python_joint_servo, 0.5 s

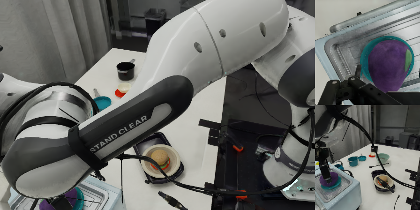R joints 39 38 -11 -77 7 114 143, 628 364 242, -1 -1 -100, 90 -45 0, 88. Camera 327 517 751, 21 -73 -65, -96 -28 0
arm.servo_j([0.672, 0.655, -0.200, -1.352, 0.124, 1.987, 2.501])
arm.gripper.move(0.088)

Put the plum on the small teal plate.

arm.servo_j([0.674, 0.597, -0.218, -1.208, 0.115, 1.788, 2.511])
